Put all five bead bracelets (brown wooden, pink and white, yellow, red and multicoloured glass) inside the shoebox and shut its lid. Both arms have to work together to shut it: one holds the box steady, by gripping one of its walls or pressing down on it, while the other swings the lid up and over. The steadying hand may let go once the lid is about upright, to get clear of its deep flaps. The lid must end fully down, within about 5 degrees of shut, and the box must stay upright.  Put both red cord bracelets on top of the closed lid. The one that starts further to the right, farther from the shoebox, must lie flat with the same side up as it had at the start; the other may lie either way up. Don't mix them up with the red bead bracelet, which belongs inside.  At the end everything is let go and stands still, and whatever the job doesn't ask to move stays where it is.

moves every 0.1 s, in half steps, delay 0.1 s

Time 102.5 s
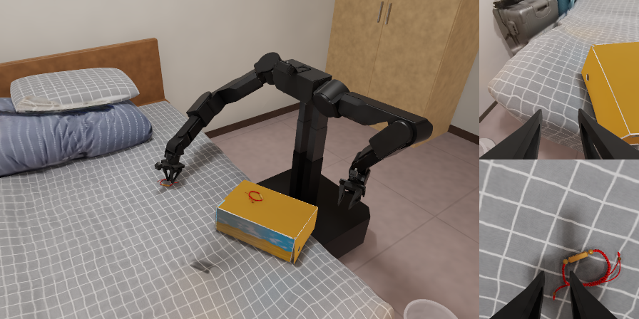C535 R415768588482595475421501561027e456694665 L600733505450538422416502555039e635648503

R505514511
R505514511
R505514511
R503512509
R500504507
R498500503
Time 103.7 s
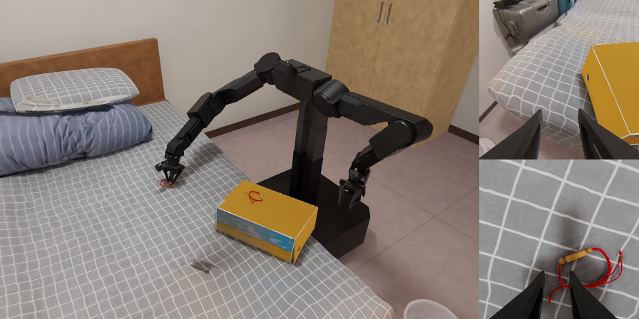C535 R415771590482595475421501562027e457695666 L600733505450538422416502555039e635648503

R497512505
R498514503
R505516496
R506518495
R510514492
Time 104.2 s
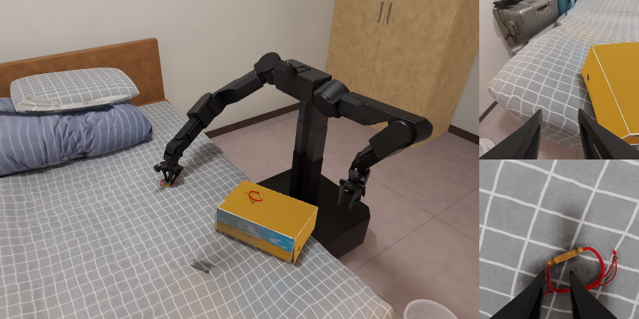C535 R413774593481595476422501562027e457695666 L600733505450538422416502555039e635648503

R508512491
R507510493
R507512493
R500500500
hold
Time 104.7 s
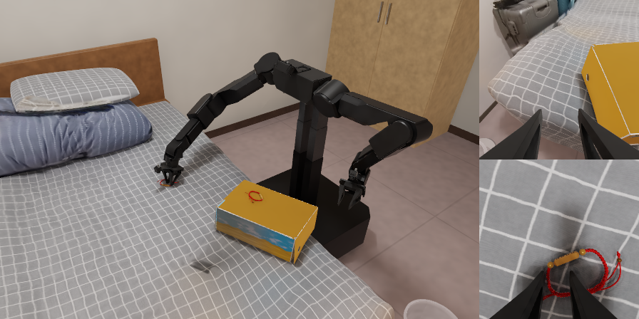C535 R413775592482595475422501562027e457696665 L600733505450538422416502555039e635648503

hold
hold
R500500500500500500473
R500500500500500500473
R500500500500500500486
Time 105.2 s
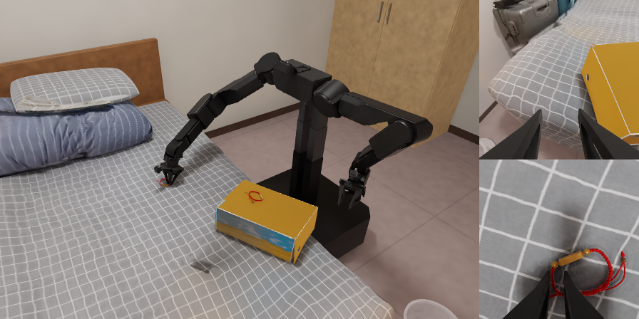C535 R413775592482595475421501562009e457696665 L600733505450538422416502555039e635648503

hold
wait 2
R500494500
R500486500
R501476496
R499468497
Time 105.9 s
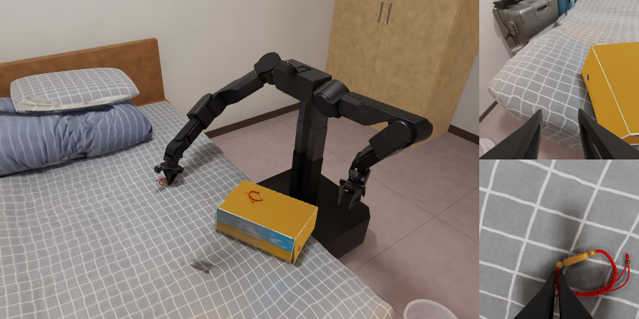C535 R413775593482595476422501562004e457696665 L600733505450538422416502555039e635648503

R498472496
R495476494
R496480492
R497480491
R495480489
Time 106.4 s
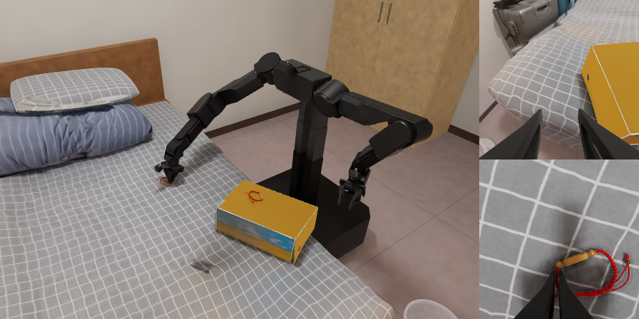C535 R414774593482596477422501562004e457695666 L600733505450538422416502555039e635648503

R493482493
R495488497
R498494499
hold
hold
